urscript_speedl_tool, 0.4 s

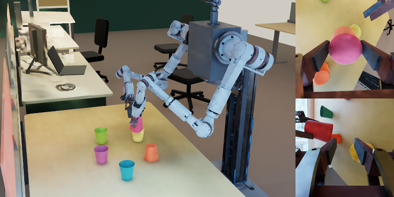R -96 788 1895, 13 65 -75, -37 73 57, 38. L -60 769 1748, -10 81 57, 43 -48 76, 60. Camera 954, 0 34 94, 100 0 0

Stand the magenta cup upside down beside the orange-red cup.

speedl(in_tool([-0.062, 0.067, 0.003, -1.04, -0.34, -0.61]), a=5) # right
rq_move(114) # right
speedl(in_tool([-0.111, -0.022, 0.104, 0.97, -0.68, -0.01]), a=5) # left
rq_move(94) # left
